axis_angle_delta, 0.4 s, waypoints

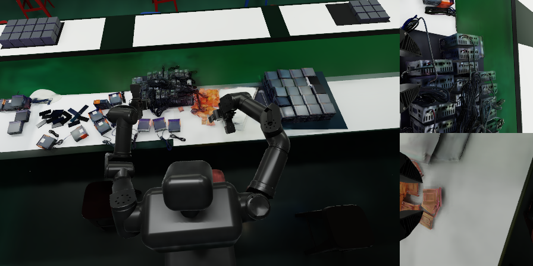R 583 -155 53, 30 25 -92, -28 95 16, 38. L 720 266 118, 76 2 -65, -2 -100 -5, 39. Camera -140 -38 1232, 48 -2 -88, -8 -100 -2

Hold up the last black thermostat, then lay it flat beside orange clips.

right position: 0.0 0.0 0.0; rotation: -0.74 0.63 -0.25 0.1; gripper: 3.8
left position: 1.1 0.7 0.4; rotation: -0.46 0.17 0.87 5.6; gripper: 3.9
